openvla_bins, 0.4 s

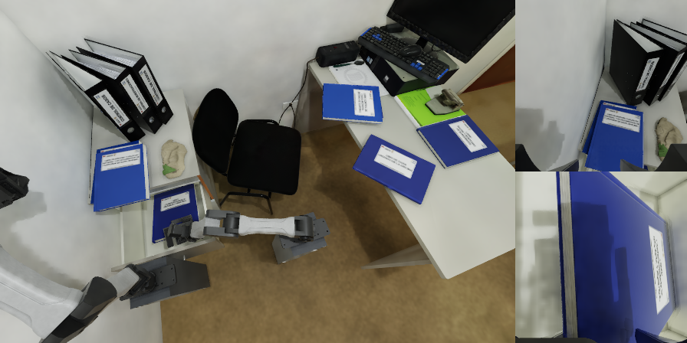R -371 289 1202, -53 6 85, -22 -97 -6, 74. L -591 33 538, -41 -51 76, 88 -43 19, 46. Camera 906, 0 -42 -91

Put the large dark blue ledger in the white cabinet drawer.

134 134 129 118 131 127 252 128 128 128 128 128 128 159
